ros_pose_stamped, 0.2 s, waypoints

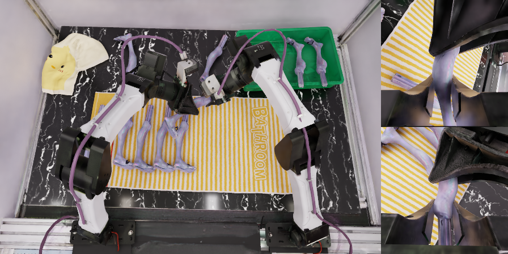R 402 -10 136, -30 76 -58, 83 51 23, 30. L 380 25 119, 1 -87 -49, -72 -35 61, 25. Camera 63 40 911, 31 0 -95, 1 -100 1
right_pose: {position: {x: 0.4022, y: -0.0105, z: 0.1359}, orientation: {x: -0.389, y: -0.800, z: -0.310, w: 0.336}}
right_gripper: {position: 0.0297}
left_pose: {position: {x: 0.3803, y: 0.0254, z: 0.1193}, orientation: {x: 0.797, y: -0.334, z: 0.198, w: 0.463}}
left_gripper: {position: 0.0252}

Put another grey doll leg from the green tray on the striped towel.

right_pose: {position: {x: 0.3992, y: -0.0105, z: 0.1348}, orientation: {x: -0.392, y: -0.797, z: -0.306, w: 0.344}}
right_gripper: {position: 0.0523}
left_pose: {position: {x: 0.3824, y: 0.0265, z: 0.1191}, orientation: {x: 0.796, y: -0.336, z: 0.201, w: 0.461}}
left_gripper: {position: 0.0000}
